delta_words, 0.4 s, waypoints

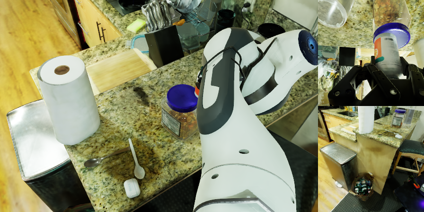R 139 557 560, -40 75 52, -79 0 -61, 51. Camera 825, 0 77 64, 100 0 0

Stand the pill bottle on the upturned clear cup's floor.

R right 81 up 11 away 27 tipnear 1 cw 13 close 40
